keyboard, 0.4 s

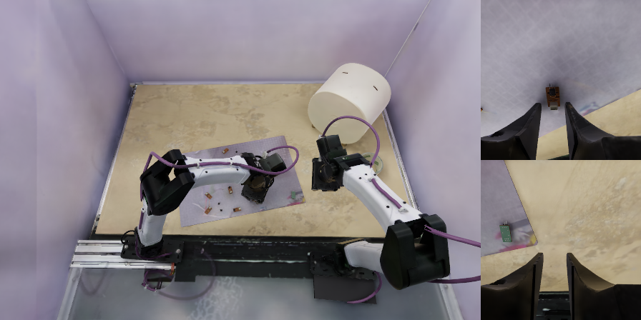R 242 837 357, 1 94 35, 100 2 -8, 25. L 24 898 341, 10 98 19, 90 -1 -44, 25. Camera 915, -3 87 48, 100 3 0

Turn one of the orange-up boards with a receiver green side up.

L> r1
